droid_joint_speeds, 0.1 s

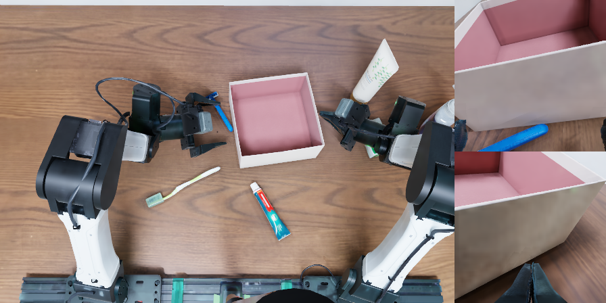R joints -18 119 49 20 -65 -64, 408 -223 48, 53 78 -33, 85 -47 25, 2. L joints -11 120 49 33 61 49, 378 35 58, 23 -93 -30, -96 -16 -24, 94. Camera 19 13 895, 33 0 -94, 1 -100 0

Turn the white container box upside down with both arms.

[0.11, -0.07, -0.05, 0.00, 0.08, -0.02, 0.97, -0.11, 0.24, 0.15, 0.20, 0.02, -0.15, 0.00]
